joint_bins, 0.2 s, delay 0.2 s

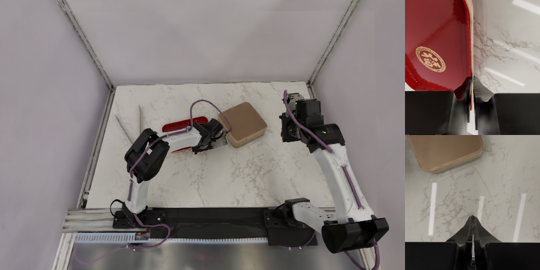R joints 7 63 69 -56 0 0, 266 -267 250, 65 10 -75, 14 -99 0, 0. L joints -45 117 77 -38 -18 34, 326 82 33, 36 6 -93, -90 -23 -36, 3. Camera -164 13 974, 51 3 -86, 0 -100 -3

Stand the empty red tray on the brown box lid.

128 128 128 128 128 128 0 127 125 144 107 129 131 0
